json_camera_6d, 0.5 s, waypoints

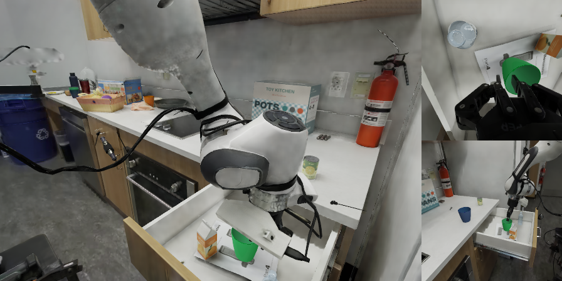R 119 250 519, 1 83 56, -77 -35 54, 28. Camera 537, 0 -93 -37
{"arm": {"position": [0.119, 0.250, 0.519], "rotation": [-0.641, 0.434, -0.633, -0.768, -0.352, 0.535], "gripper": 0.028}}

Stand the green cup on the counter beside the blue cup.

{"arm": {"position": [0.122, 0.253, 0.522], "rotation": [-0.641, 0.436, -0.632, -0.768, -0.354, 0.534], "gripper": 0.028}}
